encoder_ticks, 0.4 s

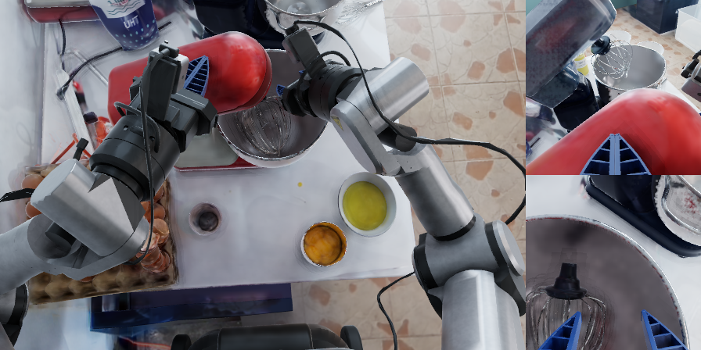R joints -47 -29 18 -93 141 -80 94, 544 -102 212, 52 31 -79, 50 -87 -1, 46. L joints -46 48 -29 -131 -155 -70 -132, 498 49 396, 83 -42 -37, -46 -89 0, 0. Camera 188 -21 1005, 22 -1 -98, -7 -100 0
1517,1716,2249,994,3653,1142,3122,46,1528,2590,1720,554,283,1254,543,0

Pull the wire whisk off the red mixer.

1454,1612,2283,1010,3529,1103,3112,46,1523,2597,1709,556,292,1256,538,0
